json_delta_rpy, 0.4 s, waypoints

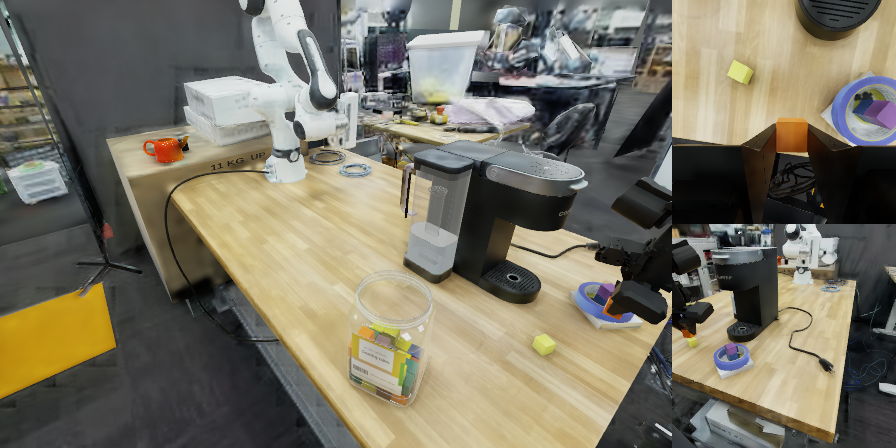R 262 16 108, 22 8 -97, 33 -94 0, 22. Camera 94 657 541, 78 -38 -50, -45 -89 -2

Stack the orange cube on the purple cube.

{"arm": {"position": {"x": 44.8, "y": -99.9, "z": 20.0}, "rotation": {"roll": 0.7, "pitch": -1.0, "yaw": -33.3}, "grip": 0.17}}
